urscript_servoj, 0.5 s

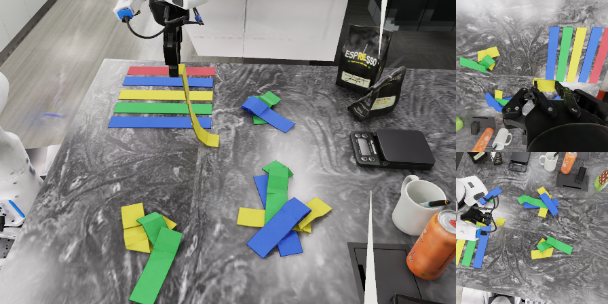R joints 1 -16 1 -117 2 99 8, 461 21 231, -4 2 -100, 13 99 2, 50. Camera 472 -766 711, 11 71 -70, 99 -14 1
servoj([0.0172, -0.2876, 0.0123, -2.0428, 0.0289, 1.7214, 0.1387])
rq_move(113)

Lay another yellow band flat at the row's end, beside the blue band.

servoj([0.0271, -0.4570, 0.0357, -2.3505, 0.0367, 1.8706, 0.1852])
rq_move(227)
